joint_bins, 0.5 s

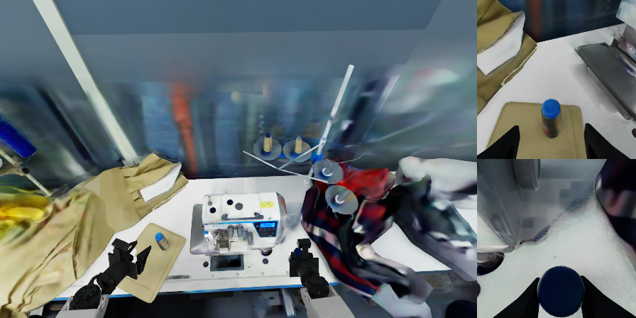R joints 15 -4 9 82 -5 -17 -6, 475 -169 76, 75 3 -66, 5 -100 1, 34. L joints -23 24 8 -88 16 0 27, 462 388 193, 85 -32 -41, -36 -93 0, 55. Torso joints -65. Base. Camera 157 60 1001, 66 0 -75, 0 -100 0

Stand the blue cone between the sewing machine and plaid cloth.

128 128 128 128 128 128 128 155 128 128 128 128 128 128 128 160 128 128 128 128
